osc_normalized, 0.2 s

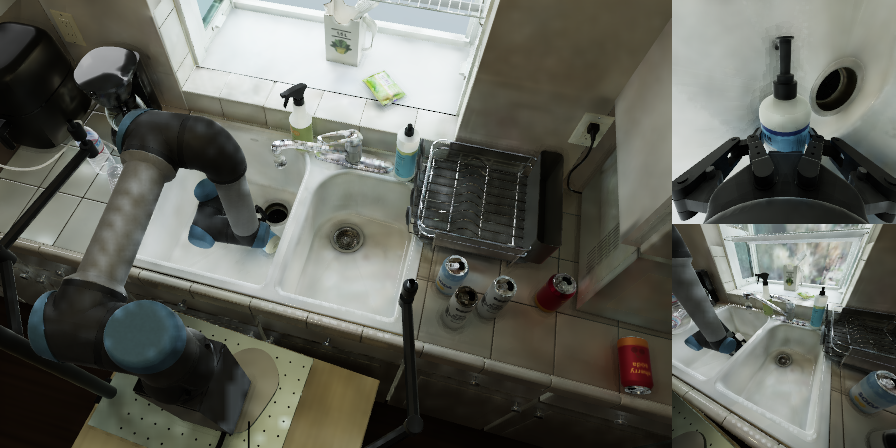R 538 80 -215, 9 -41 -91, 88 -39 26, 58. Camera -156 -377 1210, 48 14 -86, 26 -97 0

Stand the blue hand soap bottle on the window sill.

[-0.004, 0.003, 0.028, 0.000, 0.000, 0.000, 0.06]
